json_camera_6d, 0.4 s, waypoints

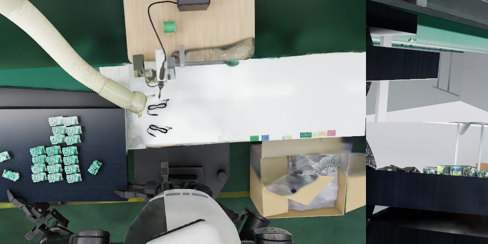R -274 285 1164, -100 -5 0, 1 -26 97, 30. L -720 285 1159, -71 -69 -17, -1 25 -97, 30. Camera 1176, 0 16 -99
{"right": {"position": [-0.274, 0.285, 1.164], "rotation": [0.050, -0.965, -0.259, 0.012, -0.259, 0.966], "gripper": 0.030}, "left": {"position": [-0.720, 0.285, 1.159], "rotation": [-0.709, 0.680, 0.186, -0.013, 0.251, -0.968], "gripper": 0.030}}

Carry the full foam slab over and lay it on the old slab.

{"right": {"position": [-0.283, 0.298, 1.161], "rotation": [0.035, -0.966, -0.254, 0.002, -0.254, 0.967], "gripper": 0.000}, "left": {"position": [-0.734, 0.290, 1.156], "rotation": [-0.696, 0.695, 0.181, -0.004, 0.249, -0.969], "gripper": 0.000}}
